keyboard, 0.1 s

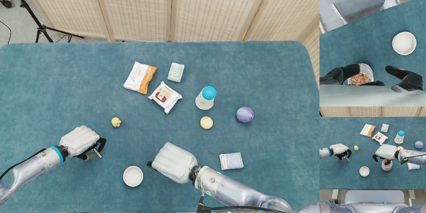R 13 692 71, -13 97 -22, -94 -4 35, 39, tips -11 99 111, -31 134 130, -32 79 85, -47 75 75, -63 69 70. L -217 784 147, 27 92 -27, 71 0 70, 10, tips -2 100 104, 19 116 136, 27 74 102, 42 71 88, 56 65 74. Camera 846, 0 93 37, 100 0 0

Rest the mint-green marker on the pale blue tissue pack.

R> a3 r2 w2 i1 e1 j1 x1 L> d4 r11 s4 e4 x10
